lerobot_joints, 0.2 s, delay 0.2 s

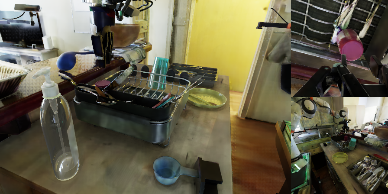R joints 19 38 -16 -67 11 106 -13, 734 123 214, 2 2 -100, -28 96 2, 42. Camera 386 601 373, 35 -83 -44, -92 -40 3
{"j1.pos": 19.5, "j2.pos": 38.0, "j3.pos": -15.8, "j4.pos": -67.0, "j5.pos": 11.3, "j6.pos": 105.7, "j7.pos": -12.8, "grip.pos": 50}

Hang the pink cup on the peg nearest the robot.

{"j1.pos": 20.3, "j2.pos": 44.6, "j3.pos": -16.5, "j4.pos": -58.2, "j5.pos": 9.5, "j6.pos": 102.1, "j7.pos": -9.5, "grip.pos": 49}
